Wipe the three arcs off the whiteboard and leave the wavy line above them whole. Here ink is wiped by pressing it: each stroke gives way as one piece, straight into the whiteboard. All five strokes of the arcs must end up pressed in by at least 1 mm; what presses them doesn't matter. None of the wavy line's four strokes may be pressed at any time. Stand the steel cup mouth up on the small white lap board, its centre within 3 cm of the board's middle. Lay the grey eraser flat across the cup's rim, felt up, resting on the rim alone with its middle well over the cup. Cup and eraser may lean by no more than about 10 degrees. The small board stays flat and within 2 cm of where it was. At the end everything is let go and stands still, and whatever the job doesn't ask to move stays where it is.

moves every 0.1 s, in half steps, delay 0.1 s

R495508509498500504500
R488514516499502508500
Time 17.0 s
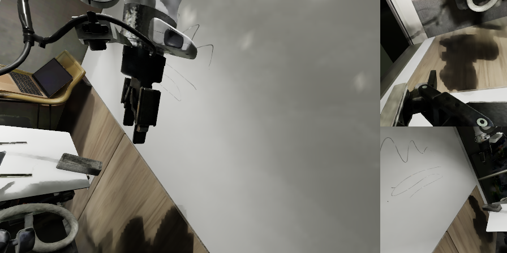C515 R490544324530595498450518585089e365456276

R472534540496504517500
R459550561493508527500
R442570587488512538500
R436582606485514546500
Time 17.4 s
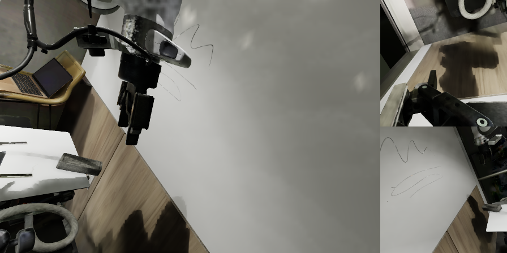C515 R486549328523597496450516585089e369454278

R435590616484514550500
R436594622484516554500
R438596622482516554500
R438596622483516556500
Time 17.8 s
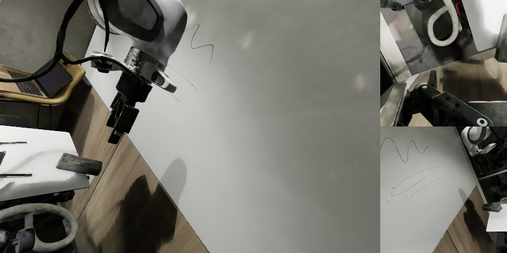C515 R475561342503599490452510587089e381451286

R442592620482516554500
R443590617482516552500
R452576604483514546500
R459566594485512540500
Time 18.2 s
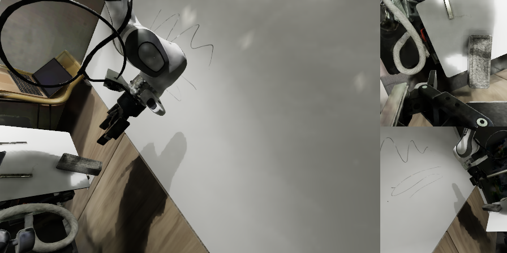C515 R464576358476596483456504589089e399452303

R477538563489510527500
R493516539494506517500
R501496522497506508500
R500486514498504504500
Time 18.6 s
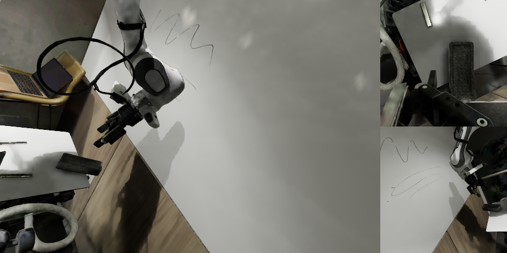C515 R459586368462590479458503591089e411457315

R497482510
R497484506
R497488506
R497492504
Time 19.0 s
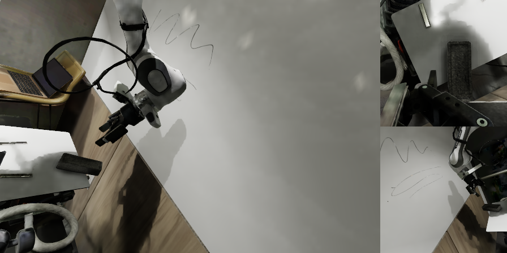C515 R459585369460589479459503591089e412457316

R498498502
hold
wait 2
R498512498500500500493
R498522496500500500493
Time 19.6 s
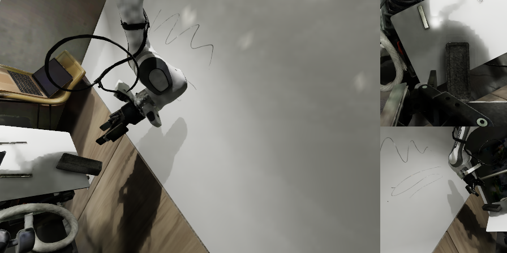C515 R459584370459589479460503591088e412458316

R495550493500500500494
R495576491
R495606489
R494624487
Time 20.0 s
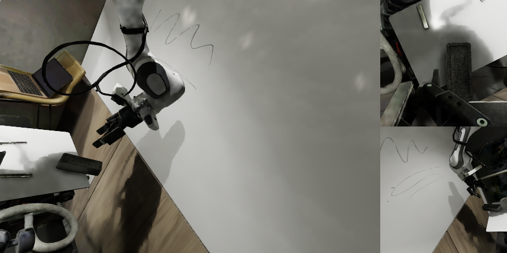C515 R459589369459589479460503592081e414459318

R497622488
R497612490
R499592494
R502574496506496499500
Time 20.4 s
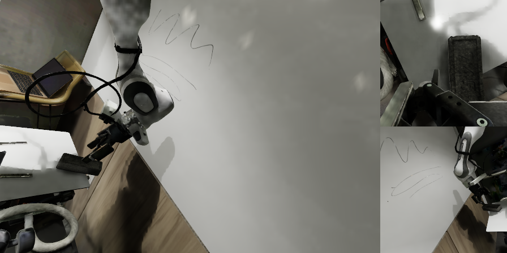C515 R457605367458588478461505592081e420463323

R504554498506496499500
R504540498506496497500
R506526499506496497500
R506516501506496497500
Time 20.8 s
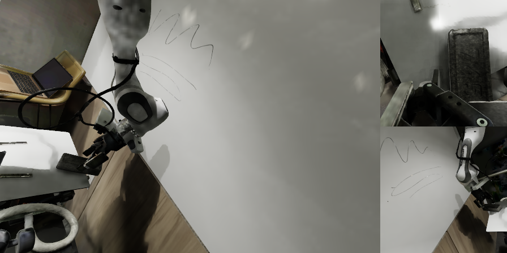C515 R457613367458588478461505592081e423466327

R506510501506496497500
R506508501506496497500
R506508499506496497500
R506508499506496497500
R504508498
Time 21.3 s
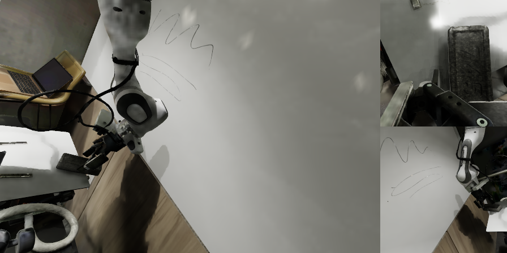C515 R457613367459588478461504592081e424467327

R502508496
R500506496
R498502496
hold
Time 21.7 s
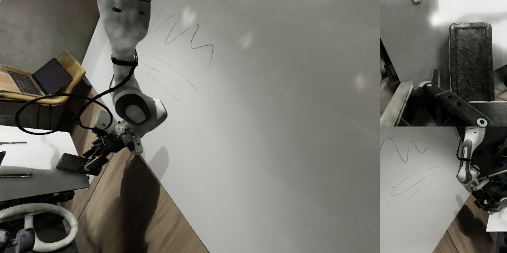C515 R458614367460589479459503591081e424467327

hold
hold
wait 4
R502498500500502500460
R500498500500502500460
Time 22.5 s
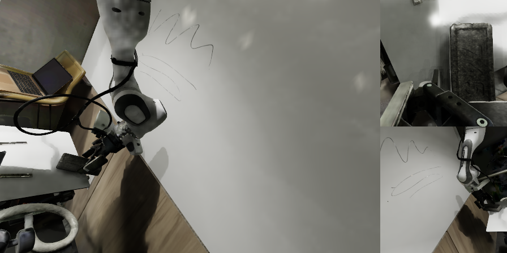C515 R457615367459589479459503591080e424467327

R500496500500500500460
R500496500500500500460
R500496500500500500460
R500496500500500500460
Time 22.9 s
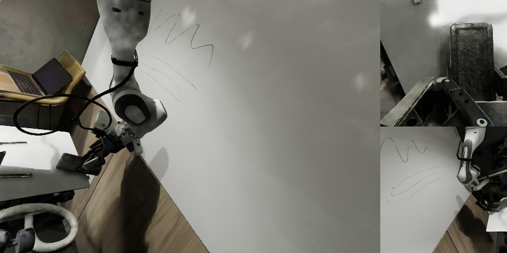C515 R458614367459589480460503592049e424467327

R500490500500500500460
R500484500500500500460
R500462504498498498490
R499444508497494494490
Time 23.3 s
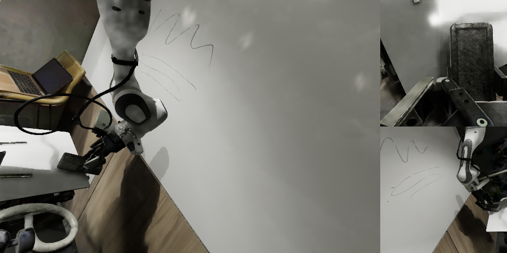C515 R458614367460589480460502592049e423466326

R496416521496484484490
R494394531493474473490
R490374550489462455490
R483364562485454443490
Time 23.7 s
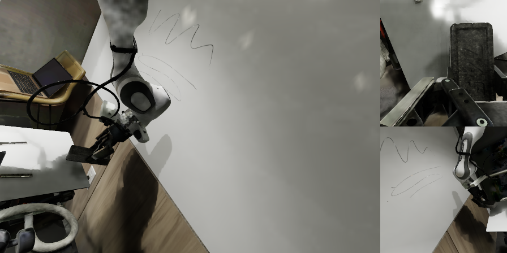C515 R460604372469592478453505588049e417462323

R480360571486448435490
R480360573486446433490
R486362572488444431490
R494364571488444431490
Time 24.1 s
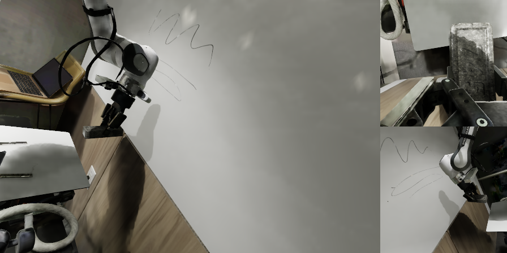C515 R457586384501596470437524574049e404456318

R499366573488446431490
R501366574488446431490
R504364582488446431490
R504360588490446429490
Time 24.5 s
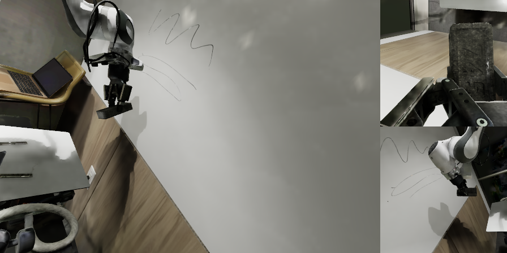C515 R455564397547584474431553549049e394453312

R505358594490446429490
R501358597491446429490
R500358599492446430490
R498358599492444430490
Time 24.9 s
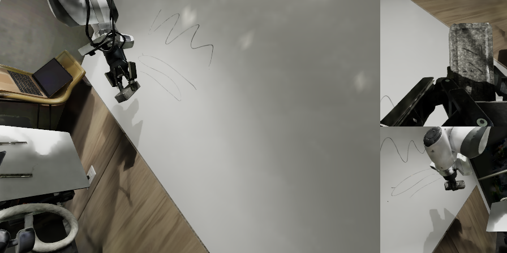C515 R455544411579561490443578526049e389452310

R496356599492444430490
R493356597492444430490
R491362594492446430490
R488368588492446432490
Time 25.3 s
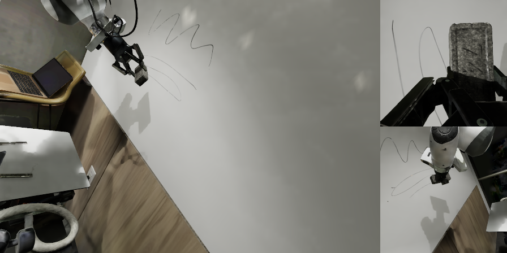C515 R455523426594530515468594510049e387452308

R487386576491452443490
R486404566492458451490
R489440544494472468490
R495468525496482482490
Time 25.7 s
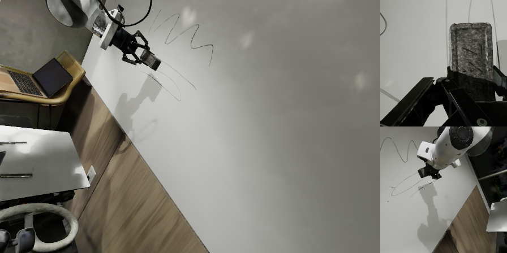C515 R453506437593503536496600503049e386451306

R500488514497490492490
R499494510498494496490
R501496510498494498490
R501496510
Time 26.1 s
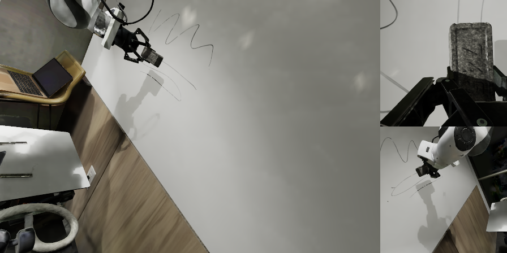C515 R453504438592499539501600502049e386451305

R501498508
R502498504
hold
hold
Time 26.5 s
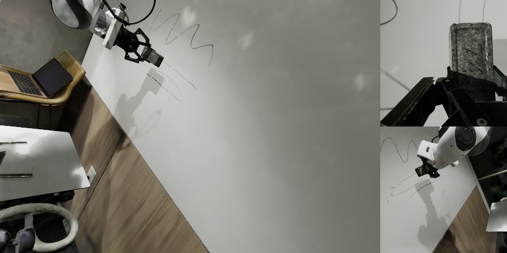C515 R453504439591499541501600501049e386451305

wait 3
R503500506
R509500509
R521498522
R532496534
R542494547
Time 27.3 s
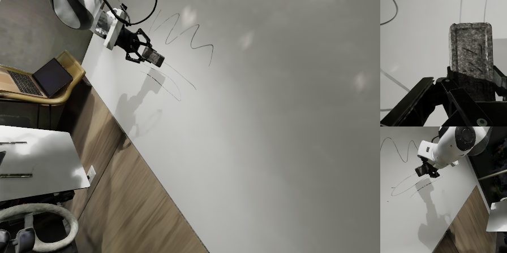C515 R454503439591498542502600501049e386451306

R549498559
R547502559
R543506557
R532508553
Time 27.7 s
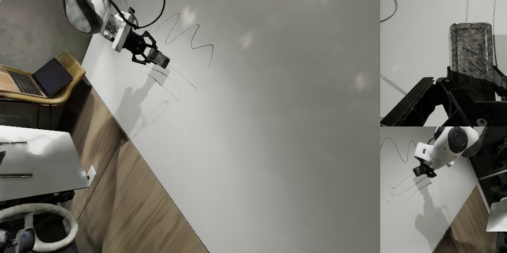C515 R460501444591498542502600501049e388452309

R526508547
R521506540
R518506536
R515506528
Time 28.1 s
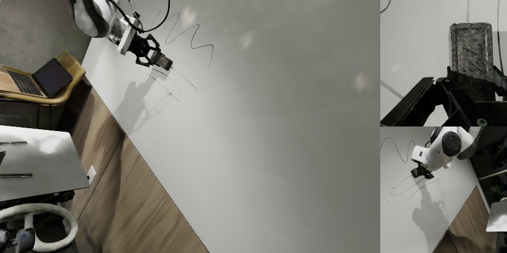C515 R462502447591498542502600501049e390453312

R511506525
R509506523
R509506521
R508506519
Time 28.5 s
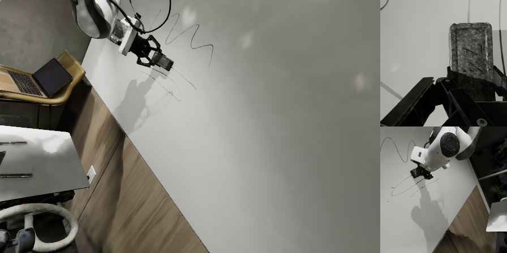C515 R463501448591498542502600501049e391453313

R508508519
R508508517
R506506513
R503504512
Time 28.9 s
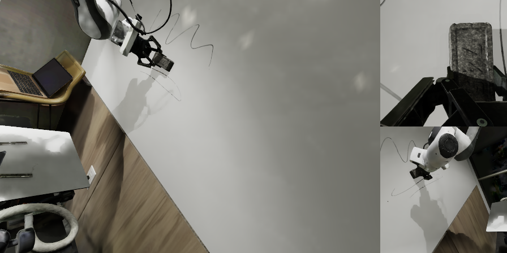C515 R464502449591498542502600501049e391453314

R503504512
R503504512
R503504510
R503504512
R503504510
R503504510
R503504510
R503504510
R503504510
R503508512
R503512512
R503520512
R506528513
R506542513
R506554513
R508566513
R508574513
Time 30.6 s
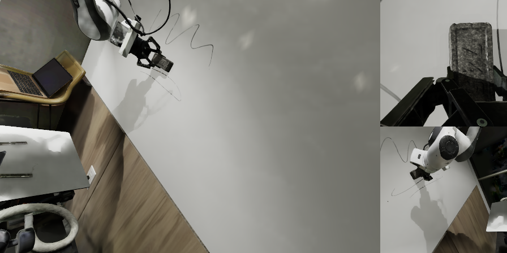C515 R463503450591498541502600500049e392453315

R510578513
R511578511
R511576511
R513576509
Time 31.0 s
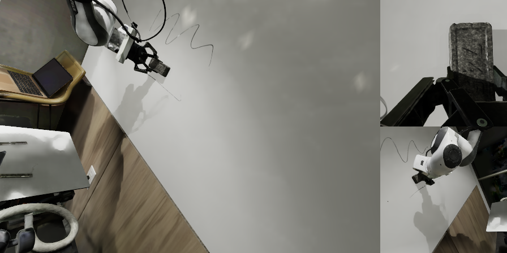C515 R463510450591498542502600500049e393454318

R513574509
R513574507
R513572507
R513570507
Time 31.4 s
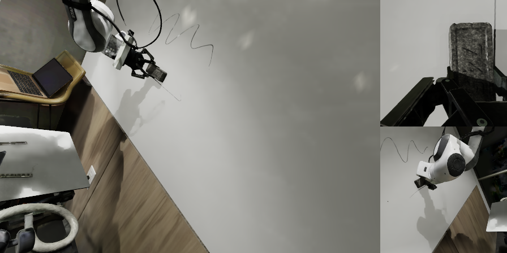C515 R463518450591498542502600500049e394456322

R511562507
R511556507
R511542507
R511532507
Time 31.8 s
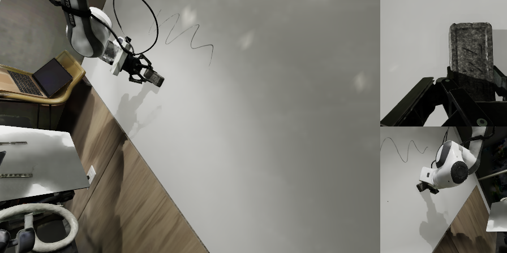C515 R463524450591499542502600499049e395457325

R511522505
R511516505
R511514505
R511514505
R511514505
R511514505
R511514505
R511514505
R511514505
R511514505
R511514505
R503516494
R494518483502502504490
R475534457495504511490
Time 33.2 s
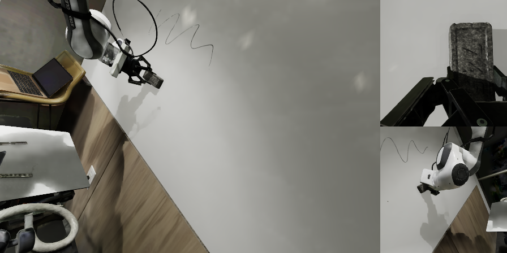C515 R463526450591499542502600499049e396457325

R454550433488506520490
R434576403476510535490
R417584379465512544490
R410592366456514554490
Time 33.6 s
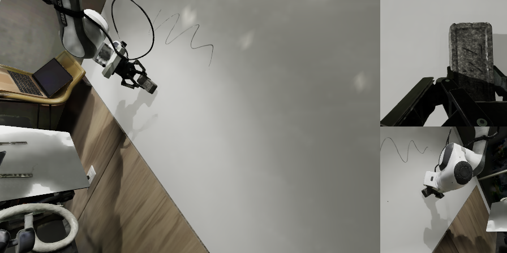C515 R459537445591514539489599491049e395456324

R411594358451516558490
R414602355449516560490
R417608357449516560490
R419614359447516563490
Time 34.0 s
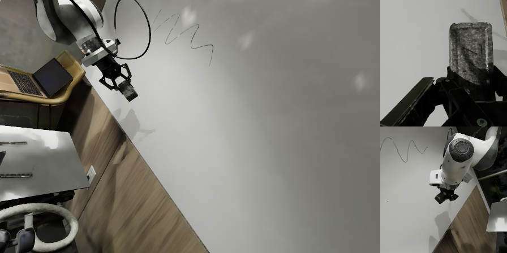C515 R446553430583550524458585470049e391454316

R423618358445516563490
R425618360445516563490
R427618362445516565490
R425622364445516565490
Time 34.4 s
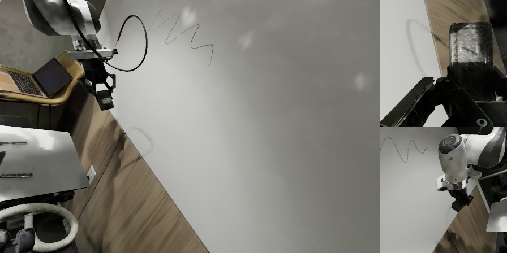C515 R435571413563578500431556454049e390453315

R424626366445518565490
R431626373447516559490
R435624381448516553490
R448614403459512541490
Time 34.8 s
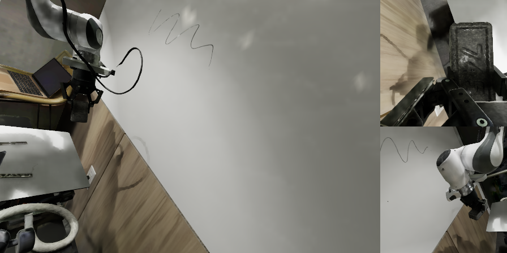C515 R425590398534591476415518450049e394455320

R459604422467510530490
R472584447478508517490
R480570464485506510490
R483552476491506505490
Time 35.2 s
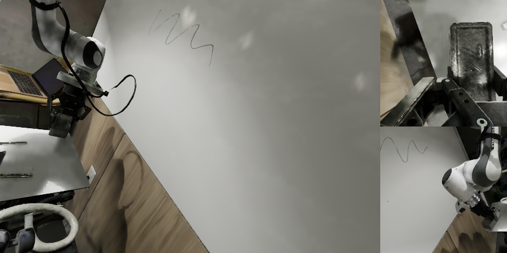C515 R420605389520591463413499451049e400460330

R487538479494506503490
R491526479494506499490
R495518478496504497490
R495510478496504497490
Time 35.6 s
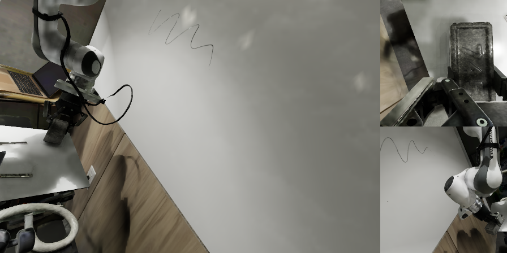C515 R419612389517591461413495451049e402463335

R497504478496504497490
R497498476495506495490
R497496476495504495490
R497496476495504495490
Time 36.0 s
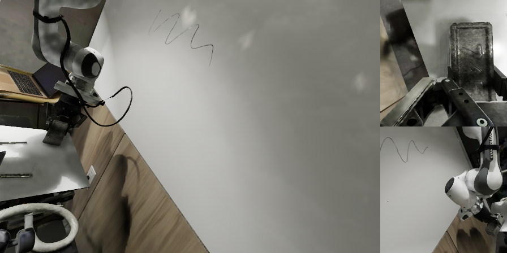C515 R419613389516591461413495451049e403464336

R497496476495504495490
R495496476495504495490
R495496478496504497490
R496494482
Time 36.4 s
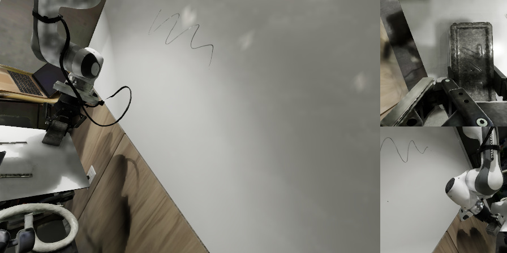C515 R419614388517590461412496453049e403464336

R499492488
R501492494
R502492496
R502492498
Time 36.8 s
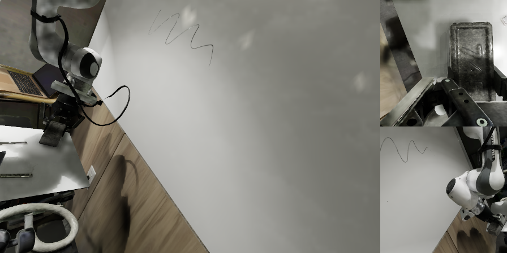C515 R418614386517590459411496454049e402463336

R500494498
R498496500
hold
hold
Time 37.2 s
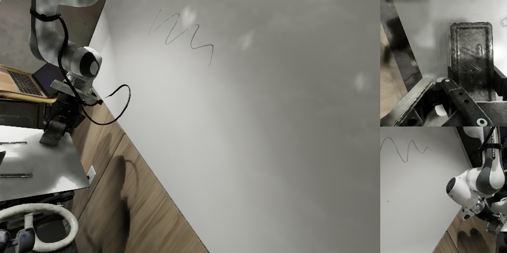C515 R419613386518590459411496454049e402463335

R498502500500500502527
R498502500500500502527
R498500500500500502527
R498500500500500502519
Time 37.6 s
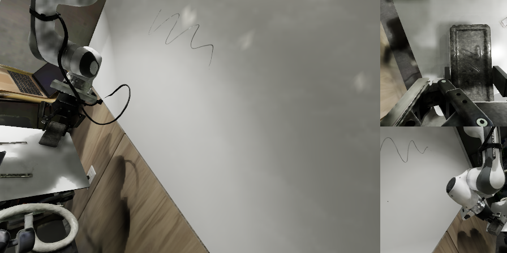C515 R418613386518590459412496454061e402463335

R500488500500502500509
R502476498500504500500
R515446488502522498513
R527420477503540496513
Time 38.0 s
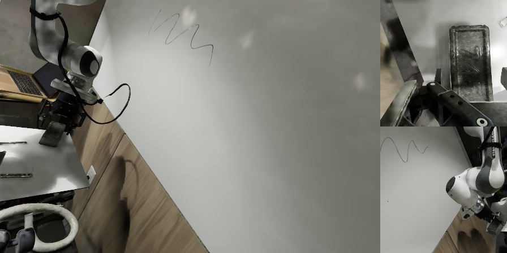C515 R418611385517590459411496455077e402462333

R552404449509574489511
R570400425512598484500
R582422394514620482500
R585444371516632480500
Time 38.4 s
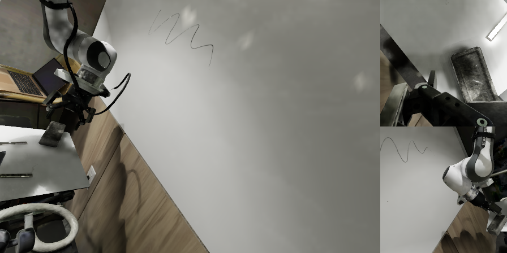C515 R424601381508590457402500482089e400458325

R585474355516638478500
R583494347516640478500
R579506350517640476500
R579510350517642476500
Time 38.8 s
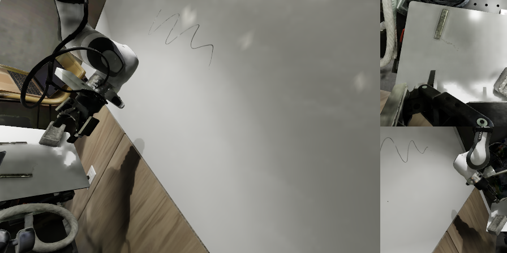C515 R437594362489593464413509548089e397452309

R579508352517642474500
R581506353517642474500
R581506355517642474500
R580506358515640476500
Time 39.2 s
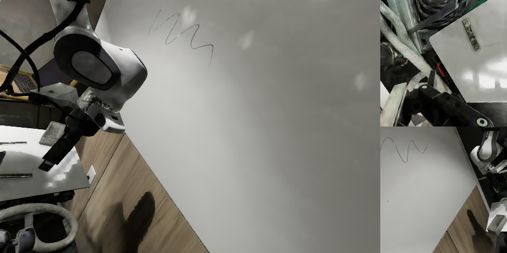C515 R452596336480597486476509597089e393451295

R571512369511630477500
R562516380508622479500
R543524400502606482500
R530530414498594486500
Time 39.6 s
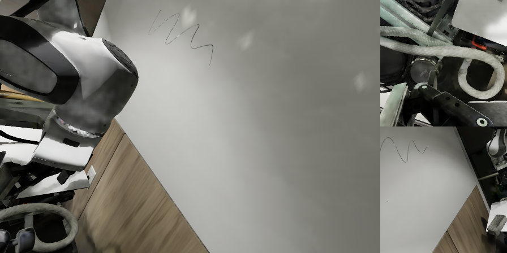C515 R461597318486599502535503594089e389451289

R518530433497576488500
R515530444495562491500
R512524462495540495500
R511518477496524497500
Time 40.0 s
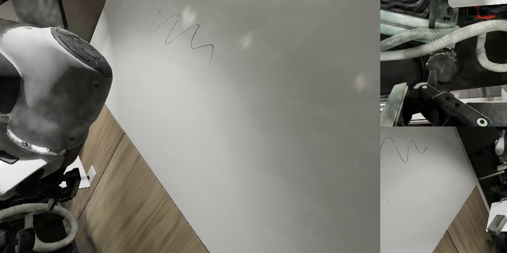C515 R464601306494600506572500570089e389451288

R512512484496512498500
R513508488496506498500
R513508488
R513508488
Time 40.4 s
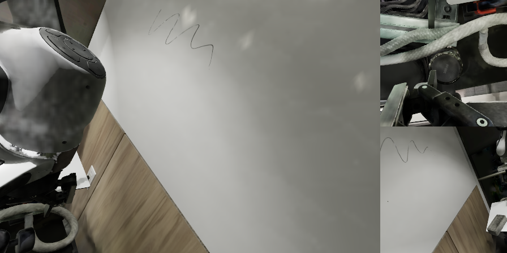C515 R464602305495600506576500565089e390451289

R511508491
R509506493
R507502495
R506500497
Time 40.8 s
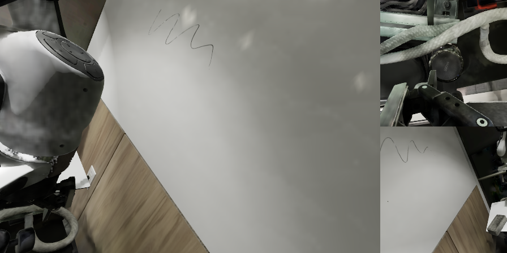C515 R464603304495600505577500564089e391451289

R504498500
hold
hold
hold
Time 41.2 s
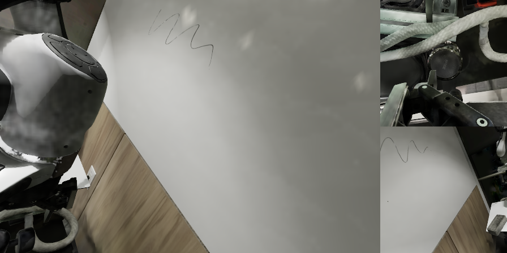C515 R465603304495600504577501564089e392451290

hold
R496500498
R494502497500496500500
R489508491500490498500
R482514488500486498500
R474522481500478498500
R467528478500472496500
